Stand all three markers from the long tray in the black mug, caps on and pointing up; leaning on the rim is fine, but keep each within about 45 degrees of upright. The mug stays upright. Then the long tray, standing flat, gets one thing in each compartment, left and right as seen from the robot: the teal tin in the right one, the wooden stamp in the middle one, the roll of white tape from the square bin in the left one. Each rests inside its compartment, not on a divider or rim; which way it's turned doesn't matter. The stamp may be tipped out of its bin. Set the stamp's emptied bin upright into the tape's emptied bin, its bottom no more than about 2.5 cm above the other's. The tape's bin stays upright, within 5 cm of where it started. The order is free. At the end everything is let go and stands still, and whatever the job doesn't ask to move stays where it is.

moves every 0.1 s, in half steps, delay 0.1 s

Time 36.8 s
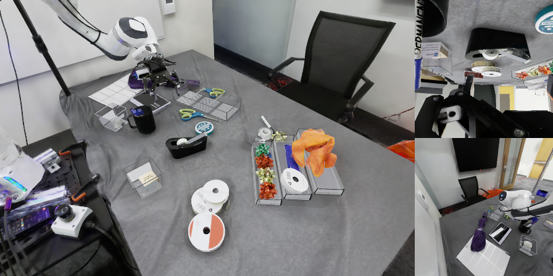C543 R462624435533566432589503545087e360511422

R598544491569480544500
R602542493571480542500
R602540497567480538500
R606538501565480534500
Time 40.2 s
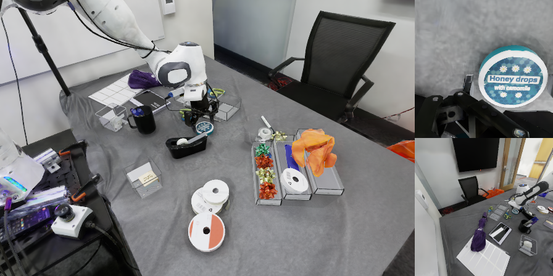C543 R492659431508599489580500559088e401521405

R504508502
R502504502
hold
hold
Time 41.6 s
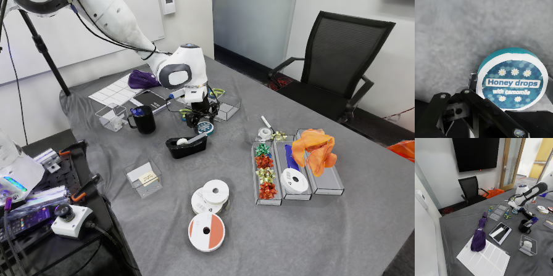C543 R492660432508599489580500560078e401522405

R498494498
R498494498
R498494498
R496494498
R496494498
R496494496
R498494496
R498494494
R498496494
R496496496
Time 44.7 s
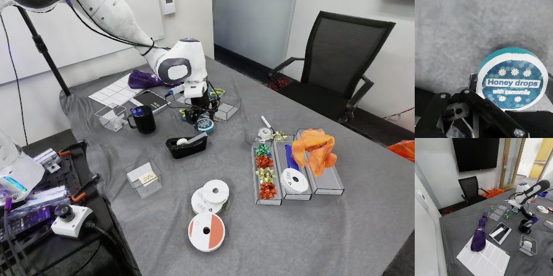C543 R493654431509599488580500560078e399518404

R511406524502480502490
R521424537500468502490
R539458557500448502490
R554486577500434502490
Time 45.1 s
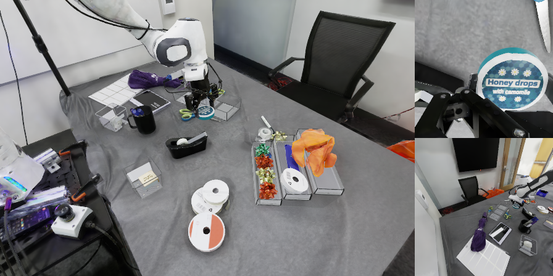C543 R494639434510599489575500567078e396511402

R568504594502426502490
R581516598502422502490
R590526596502422502490
R596530597502424500490
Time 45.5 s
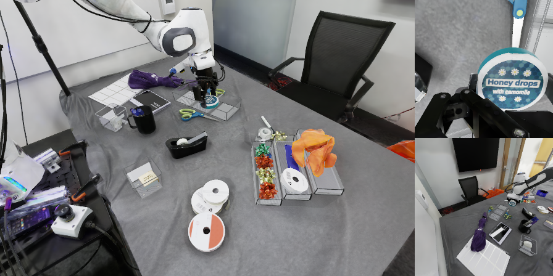C543 R500635446512599493547501588078e399514402

R590530590502430500490
R584530586502434500490
R574528574502444500490
R566526566502454500490
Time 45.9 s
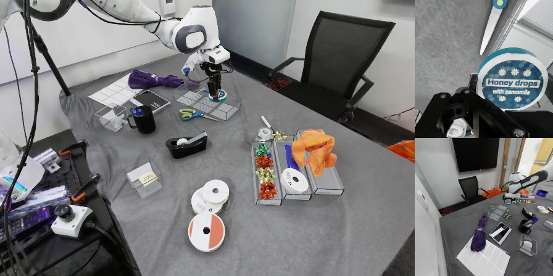C543 R509635457514599496515502599078e405525403

R553526551504466500490
R543526541504474500490
R533524529504482502490
R527522521504488502490
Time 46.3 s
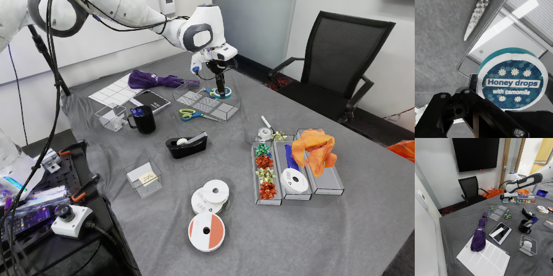C543 R514636463514599498501502600078e408533403

R522520515504490500490
R520520513504492500490
R516520512504492500490
R514520512504494500490
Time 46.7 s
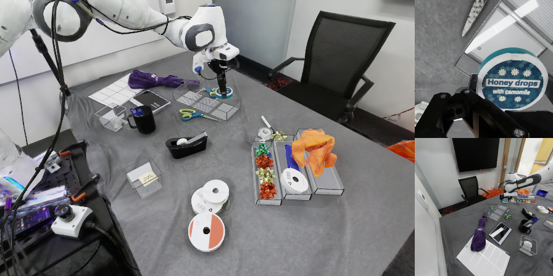C543 R515636464514599498498502600078e409536403

R516516512504494500490
R516506512
R514496512
R508490510
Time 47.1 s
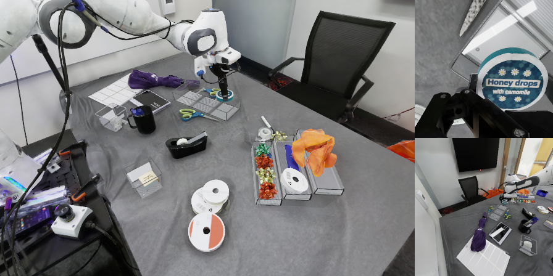C543 R516640464513599499496501600078e410539403

R502490506
R498492504
R496498500
R494500498
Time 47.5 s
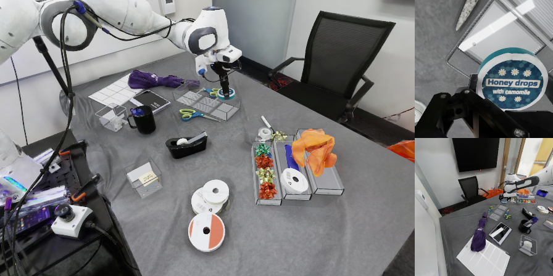C543 R517639465514599500495500600078e411540403

R494502498
R494502498
R494502498
R494502498
R494500498
R496500498
hold
R498496500
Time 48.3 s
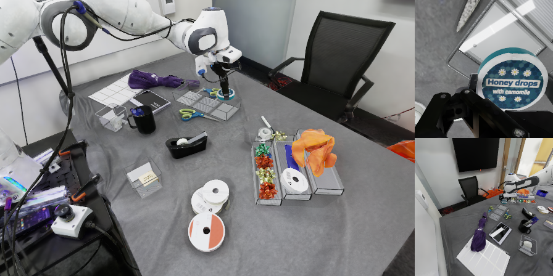C543 R517639465514599500495501600078e411540403

R498496500
R498496502
R498526500
R500550500
R502568498
R508562502
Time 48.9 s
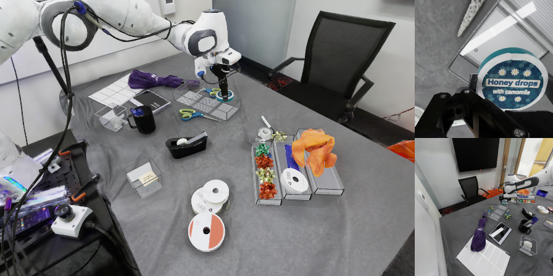C543 R515642464512599499495501600078e411541403

R512560504
R516554506
R518546508
R520540509504500496490
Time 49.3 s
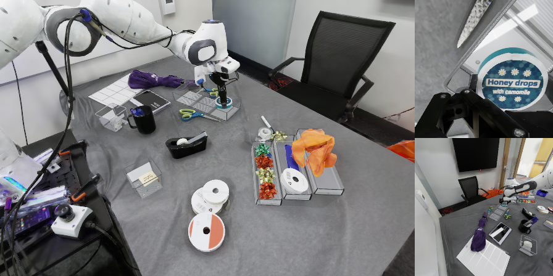C543 R514650463512599499495502600078e411545404

R522536511504500494490
R524532511504500494490
R524530511504500494490
R524524511504500494490
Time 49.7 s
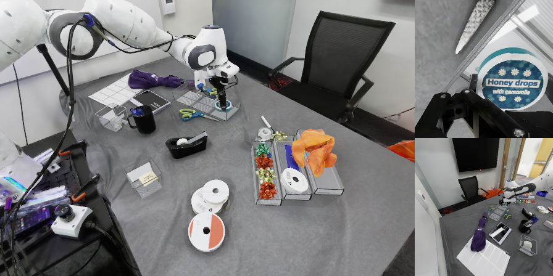C543 R514654463512599498495502600078e412547404

R524524511504500494490
R524524511504500496490
R524522511504500496490
R524520509504500496490
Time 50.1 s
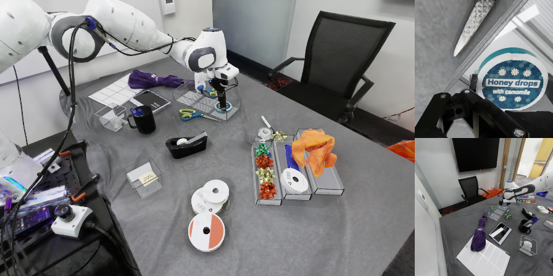C543 R514656463512599499495502600078e412549404

R522516509
R522512509504500496514
R520510509504500496510
R520510509504500496510
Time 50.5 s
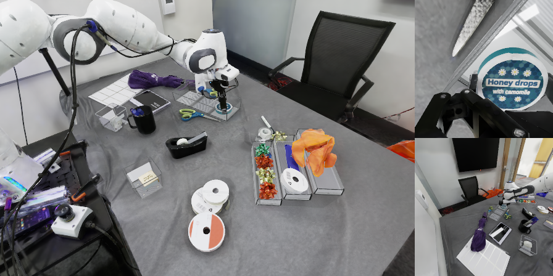C543 R514657464512599499495502600080e412550404

R520508509504500496506
R518500510
R516494510
R510490510
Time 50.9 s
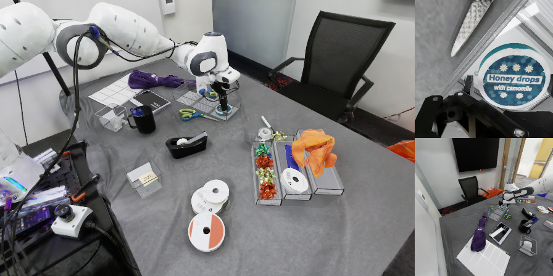C543 R516659463513599499495501600088e412553404

R504492508
R500494504
hold
hold
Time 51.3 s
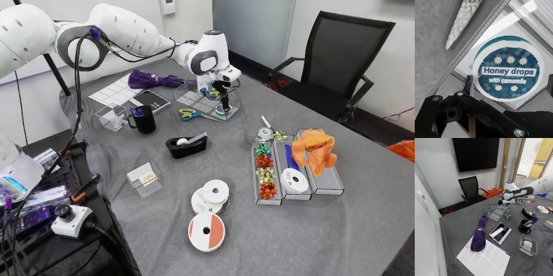C543 R517658465514599501495500600088e413554403

hold
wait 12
R498488500
R498480500
R498458500
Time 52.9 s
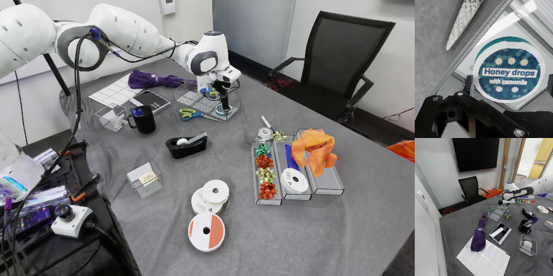C543 R517658465514599501495500600088e413553403

R498436498
R494412498
R490394496
R456402489494494504460
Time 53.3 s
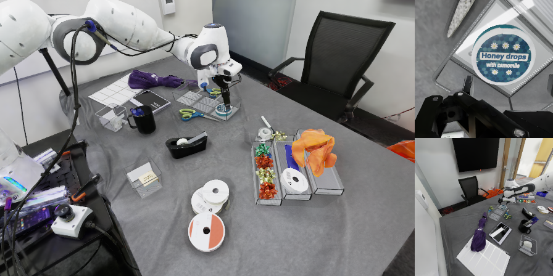C543 R519650466516599502495499600088e412548403

R424416482492486506460
R377444473488476506460
R345462466486470504464
R323474455484466502474
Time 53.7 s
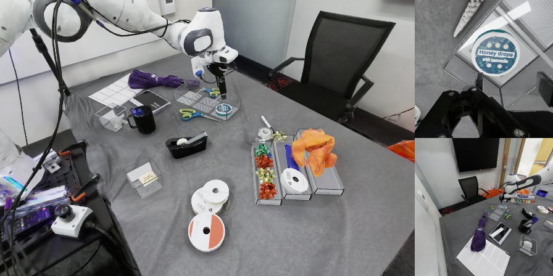C543 R512638467515599503487499599061e408532403

R307480445480464501483
R300490433480462501492
R302490429480462501500
R314480435484462500500
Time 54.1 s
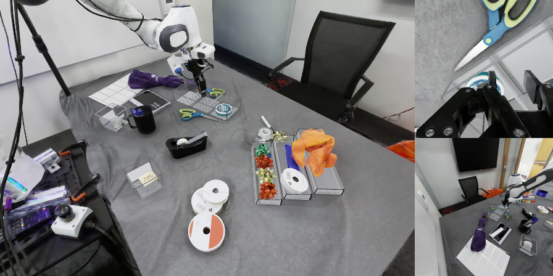C543 R487636464514599499469505595039e397513402

R325468441486462498500
R333462448488462496500
R337460452488462496500
R341462456488462494500
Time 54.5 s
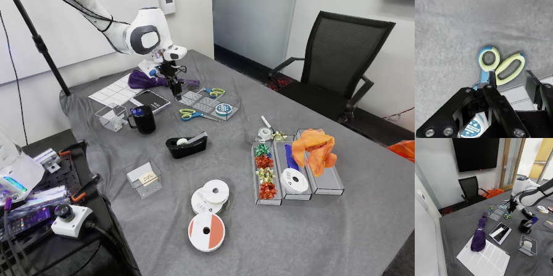C543 R460635458514599495451511587039e384498398

R345462458490462494500
R349462460490462494500
R353462462490464494500
R355462464490466494500
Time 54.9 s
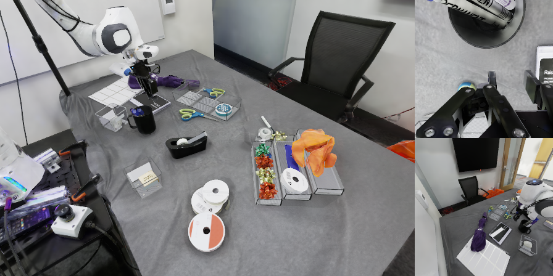C543 R434632453515599492434516573039e372488391

R357462468492468494500
R359462472492468494500
R361462472492468492500
R367464475492468492500
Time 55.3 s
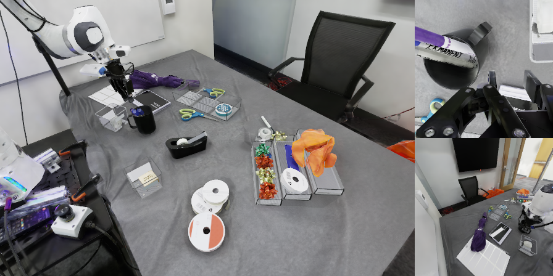C543 R410630449516598490420519557039e362482384

R373466473492470492500
R415490478494480492500
R454512483496488492500
R494524490496496492500
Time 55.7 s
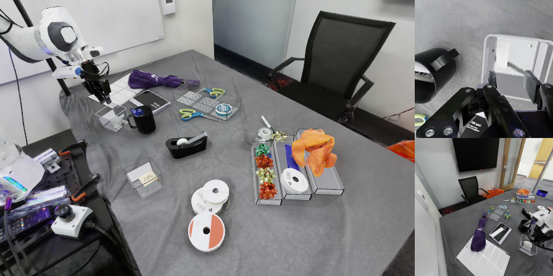C543 R389629445519598490412521542039e354479377

R516530502500500492500
R522522515502504494500
R524514519502504494500
R525508521502506496500
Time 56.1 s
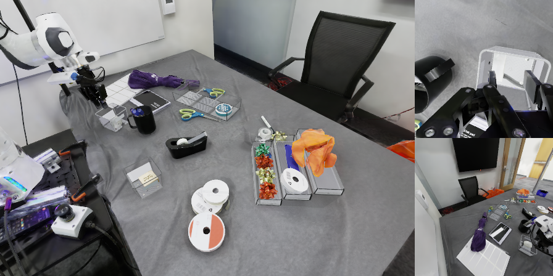C543 R386632441520597489411523539039e354479378

R527502523502506494500
R527500525504506494500
R527500525504504494500
R525502523502504496500
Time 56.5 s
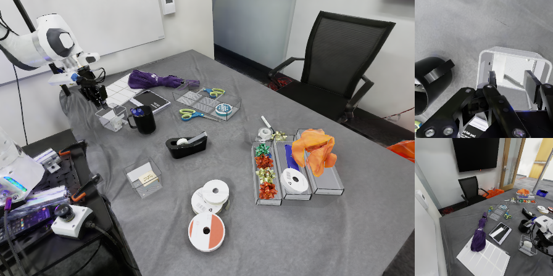C543 R387633442520597489411523540039e355479379

R518502516
R510504512
R504502506
hold
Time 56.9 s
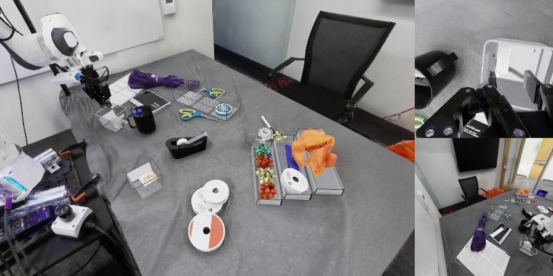C543 R389633444521597490412524542039e356480380

hold
R498496496
R498496496
R498496496
R498496496
R498496496
R498496496
R498496496
R502516496500508500500
R504534496500518500500
